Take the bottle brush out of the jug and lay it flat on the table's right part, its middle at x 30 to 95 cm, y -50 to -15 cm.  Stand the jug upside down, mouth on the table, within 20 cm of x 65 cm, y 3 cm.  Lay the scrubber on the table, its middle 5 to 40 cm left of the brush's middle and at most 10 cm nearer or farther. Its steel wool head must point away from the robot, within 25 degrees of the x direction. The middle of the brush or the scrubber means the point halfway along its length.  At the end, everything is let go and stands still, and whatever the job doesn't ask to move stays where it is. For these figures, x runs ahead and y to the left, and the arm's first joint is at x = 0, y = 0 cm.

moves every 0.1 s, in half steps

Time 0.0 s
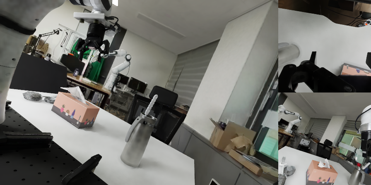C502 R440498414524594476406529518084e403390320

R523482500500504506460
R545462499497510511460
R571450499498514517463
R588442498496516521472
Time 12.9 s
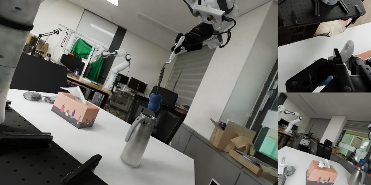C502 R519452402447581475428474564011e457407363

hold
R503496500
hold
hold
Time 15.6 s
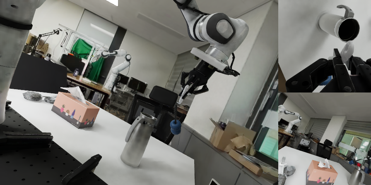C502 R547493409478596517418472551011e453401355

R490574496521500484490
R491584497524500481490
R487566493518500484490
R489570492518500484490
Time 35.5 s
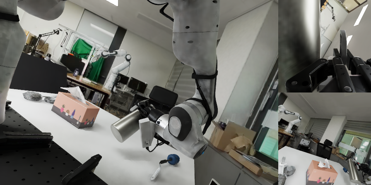C502 R506521431432494573460419456012e489435337

R502506549454500539490
R504508551454500539490
R504508551454502539490
R505508552456502541490
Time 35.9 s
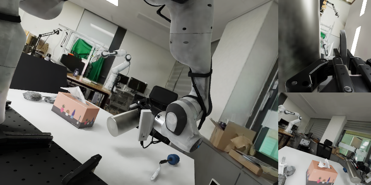C502 R505521438433496574478406474012e488434341

R507508554456502541490
R508508552456502541490
R508508552454502542490
R511508552454502542490
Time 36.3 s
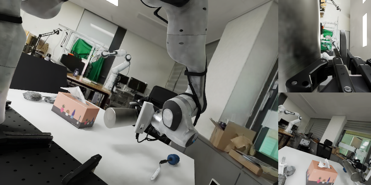C502 R504521445434497575494401491012e487433345

R512508553454502542490
R514508555454502542490
R514510555454502542490
R512512553454502542490
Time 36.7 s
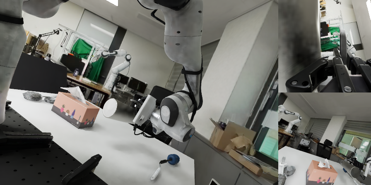C502 R503521453434499575517402513012e486433350

R512516553454502542490
R512520551454504542490
R515526548456504543490
R515532545454506545490
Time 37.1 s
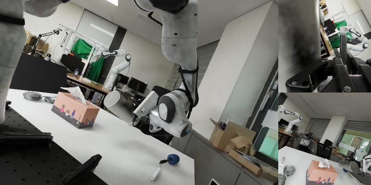C502 R503522460435502576534412532012e485433354

R516538544456506546490
R516544544456506546490
R516550541457506548490
R518556539457506548490
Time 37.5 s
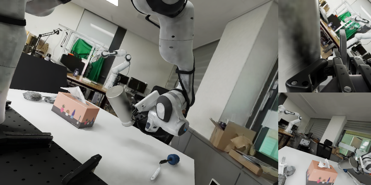C502 R502525465435504576551428547012e484435358

R518560539457508548490
R519564538457508548490
R518566536456508549490
R518566536456508549490
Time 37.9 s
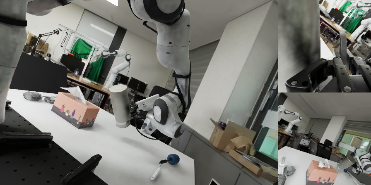C502 R502530468436506577563447556012e485438361

R518568536457508550490
R518568536459508549490
R518568536459508549490
R518570536456508549490
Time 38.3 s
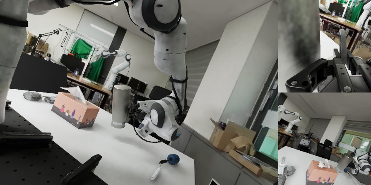C502 R502538472437508577574476563012e486443365

R518580536457508548490
R518586534460508545490
R518576528470508535490
R516574521479506524490
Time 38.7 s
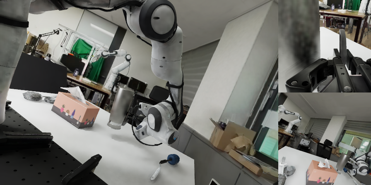C502 R502546475437510577578498563012e486449368

R517570514486506517490
R519566512490504513490
R519560510492504511490
R516556510493504510490
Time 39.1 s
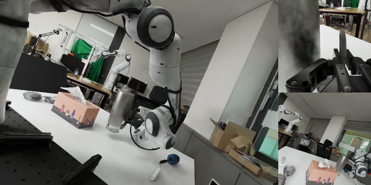C502 R502551476438510578578502562012e487454369

R513550510493502510490
R511548508493502510490
R511546508493502510490
R510546507492502509490
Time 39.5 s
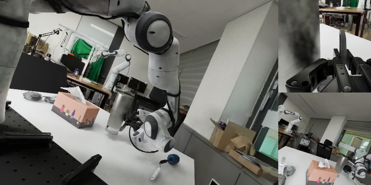C502 R503555476438510578578502562012e487457370

R511542505492502509490
R511538505492502509490
R510532504493502507490
R510530504493502507490
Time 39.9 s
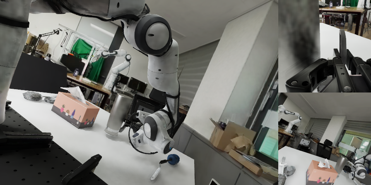C502 R503556477438510578579502562012e487458370

R509528505493502507490
R509528505493502507490
R507526504495500509490
R503520503496500507490
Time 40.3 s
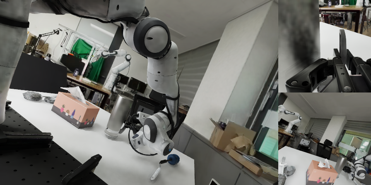C502 R504559477439510579579506561012e487461370

R501512501
hold
R499492501
R497488500
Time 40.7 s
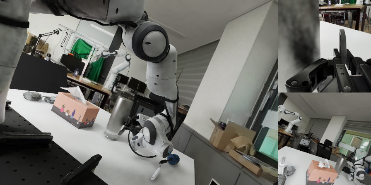C502 R504561477439510578579508561012e488463370

R499488499
R498492496
R498494493
R498494493
R498498493
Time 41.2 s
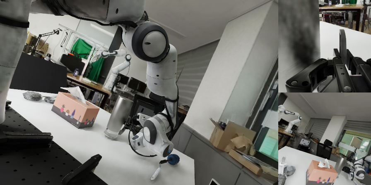C502 R504560478438510578579507561012e488463370

R497502494
R497508494
R496514496
R496514496
R497520497
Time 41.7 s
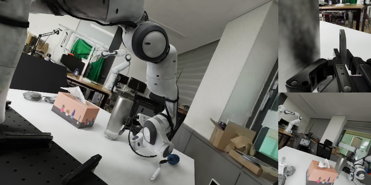C502 R504561477438510578579508561012e488464370

R499524499
R499522499
R501524501
R504526501
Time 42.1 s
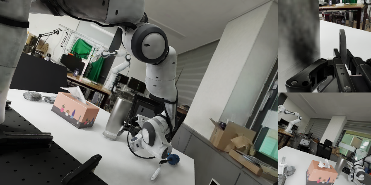C502 R503563477438510578579509561012e488465370

R504522501
R504524501
R503528503
R503528503
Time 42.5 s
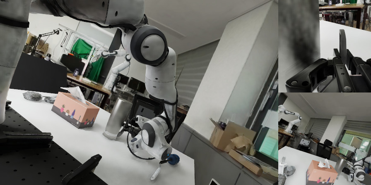C502 R504564477438509578579509561012e488466370

R500500500500500500490
hold
hold
hold
R500500500500500500516
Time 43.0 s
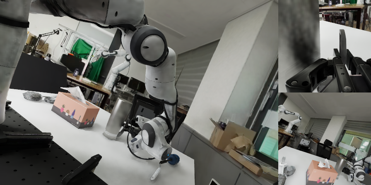C502 R504564477438509578579509561012e488466370

R500500500500500500516
R500500500500500500516
R500504497500500500508
R500506497
